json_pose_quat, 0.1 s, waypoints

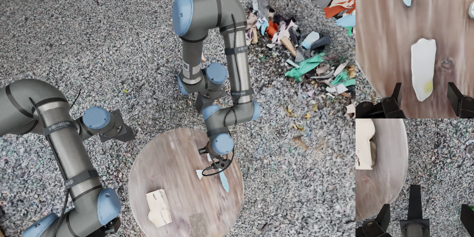R 454 -372 254, -21 1 -98, -6 -100 0, 87. L 351 151 45, 0 0 -100, -7 -100 0, 60. Camera 358 -32 1057, -21 8 -97, 37 93 0
{"right": {"position": [0.454, -0.372, 0.254], "rotation": [0.002, -0.994, 0.032, 0.107], "gripper": 0.087}, "left": {"position": [0.351, 0.151, 0.045], "rotation": [0.000, 0.999, -0.035, -0.002], "gripper": 0.060}}

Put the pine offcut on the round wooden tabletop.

{"left": {"position": [0.351, 0.151, 0.087], "rotation": [0.000, 0.999, -0.036, -0.001], "gripper": 0.088}}
